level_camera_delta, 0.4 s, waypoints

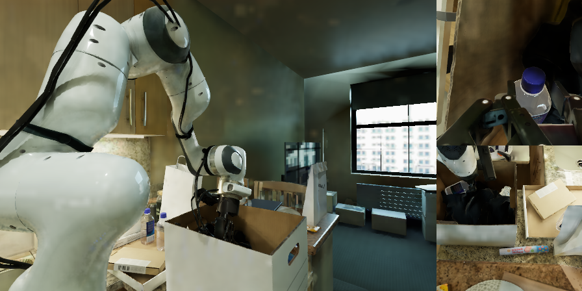R 6 328 640, -18 88 -43, 30 47 83, 46. Camera 514, 0 0 100, 100 1 0

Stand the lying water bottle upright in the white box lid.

R494530489502500498501
